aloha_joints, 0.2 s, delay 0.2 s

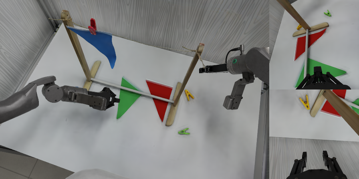R joints 94 33 -110 -67 -65 -47 0, 579 -121 211, 28 39 -88, -46 86 24, 38. L joints -40 74 77 -101 -23 -17 -25, 386 178 122, 34 -77 -55, -90 -9 -43, 0. Camera 134 23 897, 38 13 -92, 31 -95 0
[-0.695, 1.294, 1.336, -1.755, -0.398, -0.298, -0.439, 0.00, 1.647, 0.575, -1.925, -1.174, -1.133, -0.825, -0.008, 0.53]

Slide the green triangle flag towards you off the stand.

[-0.702, 1.247, 1.341, -1.709, -0.428, -0.265, -0.482, 0.00, 1.630, 0.566, -1.970, -1.195, -1.261, -0.765, -0.060, 0.52]
